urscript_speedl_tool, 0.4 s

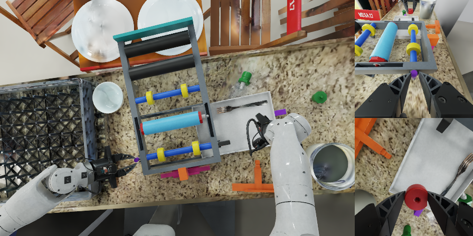R 210 996 -43, -1 100 -1, -64 0 77, 46. L -282 979 -164, 69 71 13, 19 -2 -98, 28. Camera 1101, -12 99 0, 99 12 0

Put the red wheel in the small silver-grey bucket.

speedl(in_tool([-0.133, -0.138, -0.132, 0.00, 0.01, 0.41]), a=5) # right
rq_move(255) # right
speedl(in_tool([-0.111, -0.070, -0.201, -0.01, -0.29, 0.01]), a=5) # left
rq_move(175) # left
